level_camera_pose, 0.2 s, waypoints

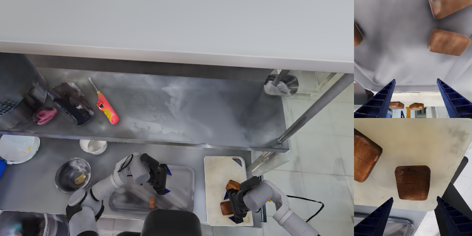R 264 1178 136, -17 98 -3, 19 0 -98, 82. L -19 1192 258, 41 91 -3, 6 0 100, 79. Camera 1237, 1 88 47, 100 -2 0
R566795284483598497519500402082 L495798314541591497506500600079

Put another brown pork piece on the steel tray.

R567795284483599497519500402082 L495798314541591497506500600081
